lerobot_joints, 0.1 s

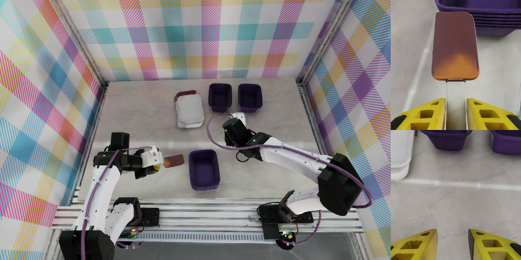R joints 43 80 51 -22 25 30, 310 -112 139, 69 8 -72, 8 -100 -3, 27. L joints -1 51 40 -60 37 73, 175 204 143, 25 -60 -76, -97 -22 -14, 16. Camera -159 26 947, 52 2 -85, -1 -100 -4
{"right_j1.pos": 43.3, "right_j2.pos": 79.7, "right_j3.pos": 50.6, "right_j4.pos": -22.2, "right_j5.pos": 24.7, "right_j6.pos": 30.4, "right_grip.pos": 29, "left_j1.pos": -0.5, "left_j2.pos": 50.9, "left_j3.pos": 39.9, "left_j4.pos": -59.7, "left_j5.pos": 36.5, "left_j6.pos": 73.2, "left_grip.pos": 17}

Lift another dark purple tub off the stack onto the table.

{"right_j1.pos": 60.4, "right_j2.pos": 76.3, "right_j3.pos": 53.6, "right_j4.pos": -40.3, "right_j5.pos": 38.8, "right_j6.pos": 52.5, "right_grip.pos": 28, "left_j1.pos": -0.5, "left_j2.pos": 50.9, "left_j3.pos": 39.9, "left_j4.pos": -59.7, "left_j5.pos": 36.4, "left_j6.pos": 73.2, "left_grip.pos": 0}
